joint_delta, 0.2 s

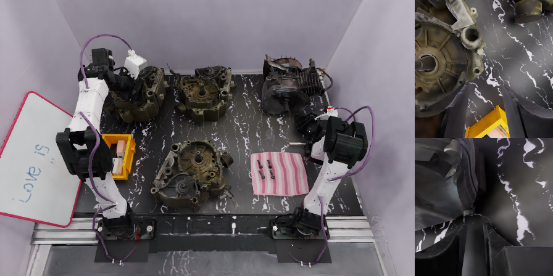R joints -18 121 39 68 -19 27, 464 -391 23, 97 1 -23, -11 -86 -50, 22. L joints 5 108 104 -54 28 37, 453 288 200, 52 -42 -74, -63 -77 0, 40. Camera -183 18 949, 51 0 -86, 0 -100 0

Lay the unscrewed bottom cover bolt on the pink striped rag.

R476528512541433630499 L500500500500500500501
